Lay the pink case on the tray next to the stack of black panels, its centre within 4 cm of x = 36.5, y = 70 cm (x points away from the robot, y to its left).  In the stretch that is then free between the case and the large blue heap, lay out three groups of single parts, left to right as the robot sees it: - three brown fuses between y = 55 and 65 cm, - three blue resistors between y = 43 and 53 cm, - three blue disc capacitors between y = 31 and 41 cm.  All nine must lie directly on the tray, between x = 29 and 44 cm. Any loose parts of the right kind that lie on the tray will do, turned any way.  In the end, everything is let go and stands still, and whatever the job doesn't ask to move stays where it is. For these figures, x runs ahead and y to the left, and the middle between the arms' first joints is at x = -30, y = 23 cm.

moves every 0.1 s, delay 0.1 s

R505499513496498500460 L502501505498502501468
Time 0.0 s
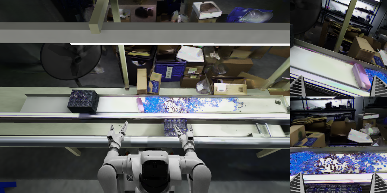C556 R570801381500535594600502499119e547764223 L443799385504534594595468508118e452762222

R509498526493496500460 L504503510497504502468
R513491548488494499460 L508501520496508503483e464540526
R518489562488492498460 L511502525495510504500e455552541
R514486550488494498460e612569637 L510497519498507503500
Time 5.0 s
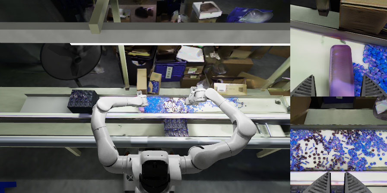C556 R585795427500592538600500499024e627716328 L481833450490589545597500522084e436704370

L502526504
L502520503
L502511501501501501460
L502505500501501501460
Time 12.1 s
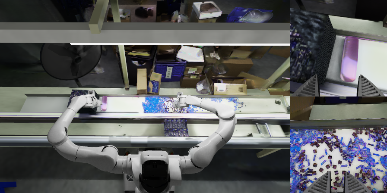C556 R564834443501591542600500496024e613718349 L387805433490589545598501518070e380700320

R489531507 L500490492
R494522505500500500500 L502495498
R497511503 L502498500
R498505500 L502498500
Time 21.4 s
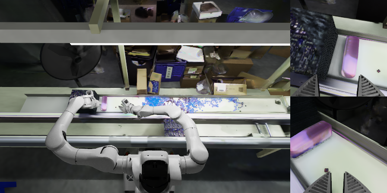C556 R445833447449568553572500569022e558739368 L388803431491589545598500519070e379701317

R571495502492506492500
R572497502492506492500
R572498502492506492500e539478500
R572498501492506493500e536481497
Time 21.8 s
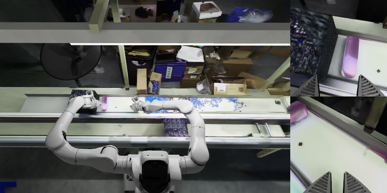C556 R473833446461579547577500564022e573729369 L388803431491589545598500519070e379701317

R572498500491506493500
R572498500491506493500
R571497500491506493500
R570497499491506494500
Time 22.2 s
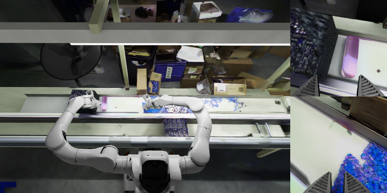C556 R498834445471587540581500558022e583723367 L388803431491589545598500519070e379701317

R570497499491506494500
R571498500491506494500
R570498500491506494500
R570498499491506494500
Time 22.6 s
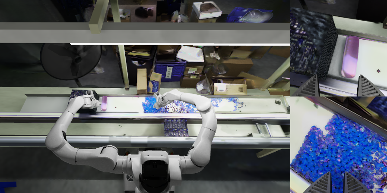C556 R529834443483594528586500551022e591718365 L388803431491589545598500519070e379701317

R569497499491506494500
R566500500491506495500
R561502500491505495500
R546509500493504496500
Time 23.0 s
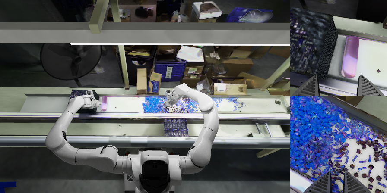C556 R554835443491598518590500544022e592718364 L388803431491589545598500519070e379701317

R531514500495503497500
R515518499497501499500
R504518500
R499512499
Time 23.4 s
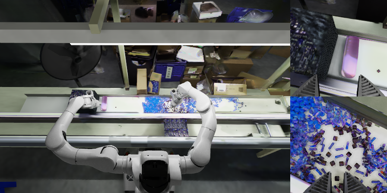C556 R561841443493599514590501543022e591721365 L388803431491589545598500519070e379701317

R499505500
hold
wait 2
R499502501501500500493
R498504501501500500493
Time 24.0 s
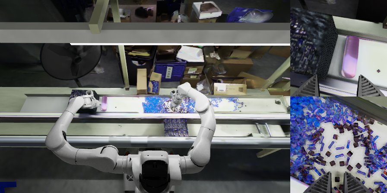C556 R560842443493599515590500543017e590722365 L388803431491589545598500519070e379701317

R499505500
R499505500
R499505500
R499505500
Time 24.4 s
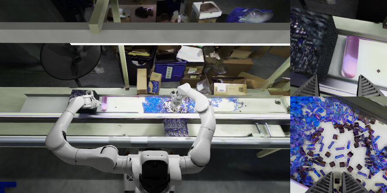C556 R560843443493599515590500543015e590723365 L388803431491589545598500519070e379701317

R499504500
R499503500
R499502501
hold
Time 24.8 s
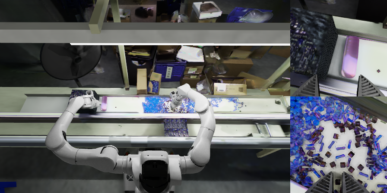C556 R560845443493599515590500543015e590724365 L388803431491589545598500519070e379701317

hold
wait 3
R500501499
R501501498
R501501498
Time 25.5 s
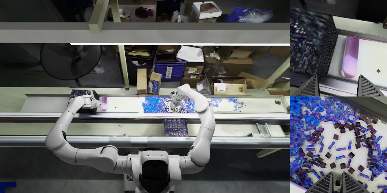C556 R560845443493599515590500543015e590724365 L388803431491589545598500519070e379701317

R501501499
hold
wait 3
R501501500500500500492
R501501500500500500492
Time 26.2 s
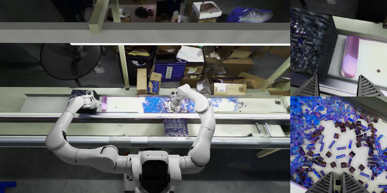C556 R560845442492599515590500543010e590724365 L388803431491589545598500519070e379701317

hold
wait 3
R501497500
R501494500
R501488500
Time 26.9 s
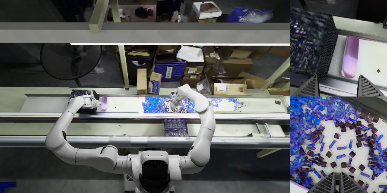C556 R560845443492599515590500543007e591723365 L388803431491589545598500519070e379701317

R502483500
R501488500
R500494500
R500498499
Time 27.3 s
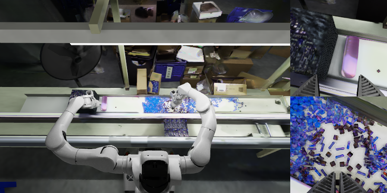C556 R560841443493599515590500543007e591721365 L388803431491589545598500519070e379701317

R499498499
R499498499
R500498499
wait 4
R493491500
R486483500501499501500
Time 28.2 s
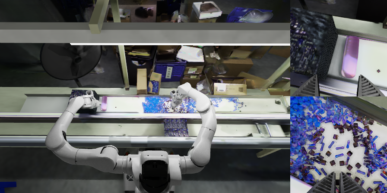C556 R559839442493599515590500543006e592720364 L388803431491589545598500519070e379701317

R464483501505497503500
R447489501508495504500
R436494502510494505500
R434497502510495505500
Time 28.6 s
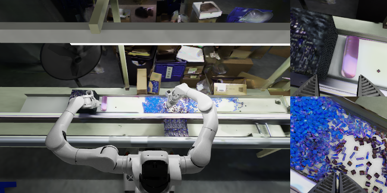C556 R542835442488597523588500548004e592717364 L388803431491589545598500519071e379701317

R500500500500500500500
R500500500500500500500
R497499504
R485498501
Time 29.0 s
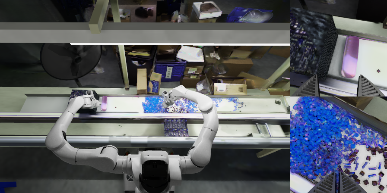C556 R536835442486596526587500549004e592717364 L388803431491589545598500519070e379701317

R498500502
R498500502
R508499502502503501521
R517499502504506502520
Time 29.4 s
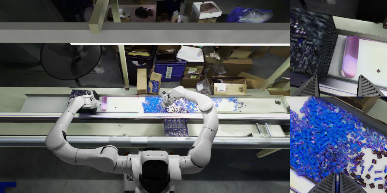C556 R537834443486595528588499547017e597717361 L388803431491589545598500519071e379701317

R532498502506510503512
R542498501508513504500
R547498501509515505500
R547497502509514505500
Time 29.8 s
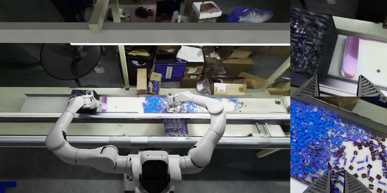C556 R553834442487591540595500531023e609718353 L388803431491589545598500519070e379701317

R540498503507512503500
R532499503506510502500
R520507506505506501500
R512515508503504501500
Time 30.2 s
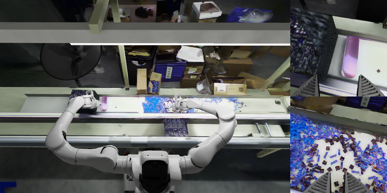C556 R563834444490587548598500521023e616720345 L388803431491589545598500519071e379701317

R505519507
R501519506
R499511503
R499505501
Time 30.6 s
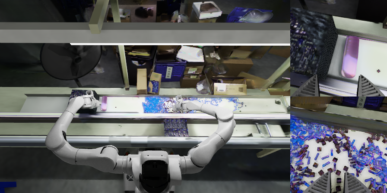C556 R565840445491587548598500519023e616723345 L388803431491589545598500519071e379701317

hold
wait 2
R500500502
hold
hold
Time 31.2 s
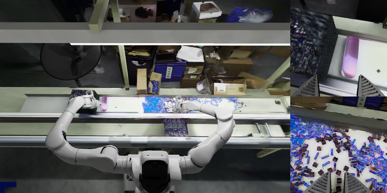C556 R565841446491587549598500519023e616724346 L388803431491589545598500519071e379701317

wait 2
R501502501500500500491
R502504502499500500491
R501505502499500499495
R500505501
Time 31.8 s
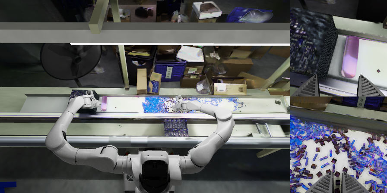C556 R565841447491587549598500519014e615724346 L388803431491589545598500519071e379701317

R500506498
R500505498
R500504498
R500503499
